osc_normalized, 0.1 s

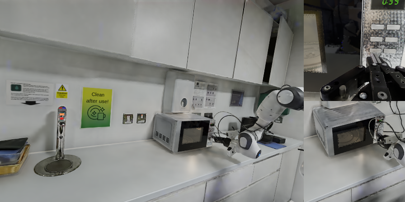R 650 -117 115, 100 7 0, 7 -100 0, 0. Camera -116 964 474, 86 -51 -9, -50 -86 11

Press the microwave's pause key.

[0.019, 0.000, 0.001, 0.000, 0.000, 0.000, 0.99]
